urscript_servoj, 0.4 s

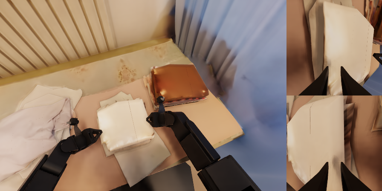R joints 0 4 23 -80 -38 2 52, 444 -2 86, 27 61 -75, 25 -79 -55, 21. L joints -21 -26 -6 91 69 1 -37, 377 246 91, 53 -47 -70, 21 -73 65, 21. Torso joints 60. Base. Camera 218 26 710, 51 0 -86, -1 -100 -1
servoj([-0.0021, 0.0743, 0.4069, -1.3949, -0.6592, 0.0416, 0.9022]) # right
rq_move(200) # right
servoj([-0.3647, -0.4459, -0.0982, 1.5847, 1.1966, 0.0129, -0.6390]) # left
rq_move(202) # left
set_torso([0.060])
set_base([0.000, 0.000, 0.0000])

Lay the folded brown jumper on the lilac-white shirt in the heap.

servoj([0.0085, 0.0750, 0.4037, -1.4920, -0.6592, -0.0013, 0.9648]) # right
rq_move(199) # right
servoj([-0.3765, -0.4545, -0.0860, 1.6338, 1.2033, 0.0390, -0.6539]) # left
rq_move(198) # left
set_base([0.000, 0.000, -0.0005])
